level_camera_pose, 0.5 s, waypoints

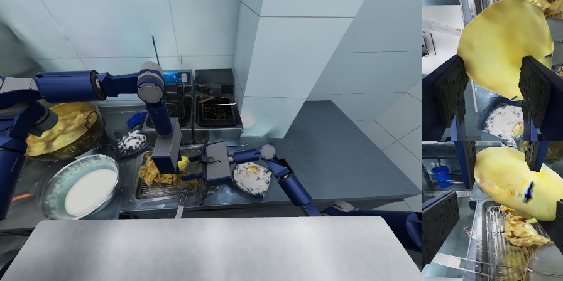R -99 491 267, -95 31 -5, -5 1 100, 67. L -124 466 267, 0 100 -1, -1 1 100, 40. Base. Head 0 50. Camera 713, 0 77 64, 100 0 0
R475623317405531495495501600067 L469617317500600499499501600040 B500500500 E500500

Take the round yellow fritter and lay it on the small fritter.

R472624317405531495495501600057 L469617317500600499499501600038 E500499
